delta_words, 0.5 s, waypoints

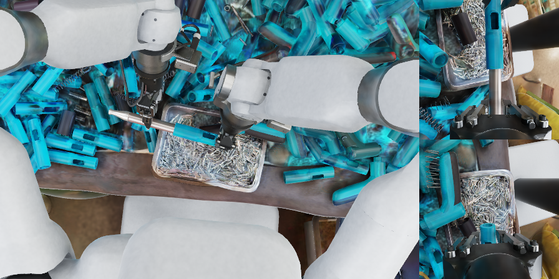R 23 1144 183, -18 97 -13, -25 -18 -95, 27. L -132 1145 224, -11 88 -46, -24 -47 -85, 21. Camera 1260, 0 99 16, 100 0 0

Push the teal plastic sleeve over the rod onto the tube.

R left 6 up 5 away 2 tipright 3 close 27 L right 0 tipaway 0 close 21
